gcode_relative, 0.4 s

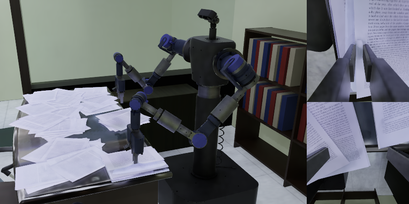R 418 -474 99, 1 0 -100, -3 -100 0, 90. L 553 356 67, 1 -6 -100, 1 -100 6, 10. Camera 934 1678 881, -32 -88 -34, -94 34 0

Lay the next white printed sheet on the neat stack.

T2 G91 G1 X-4.7 Y29.9 Z-1.3 A0.6 B0.5 C-0.7 S0.0
